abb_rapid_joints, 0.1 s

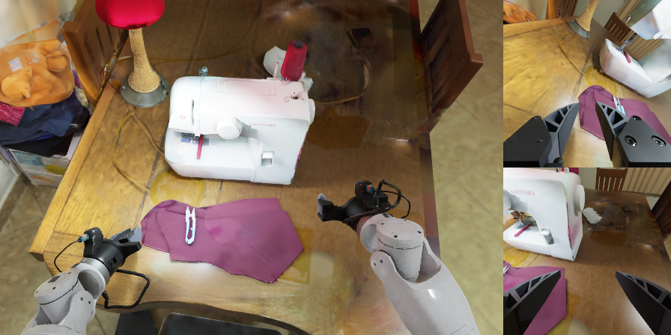R joints 101 27 -110 -120 76 44 -22, 489 -217 195, 74 27 -62, 34 -94 0, 89. L joints 129 -74 -103 -123 -56 29 7, 365 261 55, 83 -16 -53, 17 -83 52, 36. Camera 3 2 1039, 53 0 -85, 15 -98 10
T_ROB_R: MoveAbsJ [101.3,26.8,-109.8,-120.2,76.4,44.5,-22.2], vmax, fine, tool0;
T_ROB_R: g_MoveTo 89.4;
T_ROB_L: MoveAbsJ [128.6,-74.2,-102.8,-123.1,-56.3,29.5,7.0], vmax, fine, tool0;
T_ROB_L: g_MoveTo 36.3;

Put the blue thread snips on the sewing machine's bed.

T_ROB_R: g_MoveTo 89.7;
T_ROB_L: MoveAbsJ [127.8,-76.6,-90.7,-128.1,-42.9,26.2,17.9], vmax, fine, tool0;
T_ROB_L: g_MoveTo 42.8;
